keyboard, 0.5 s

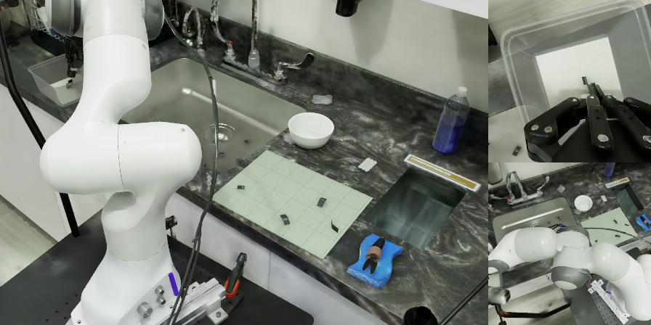R -505 776 1370, -30 95 -12, -48 -4 88, 6. Camera 830, 1 63 78, 100 -1 0

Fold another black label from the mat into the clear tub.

> f1 x6
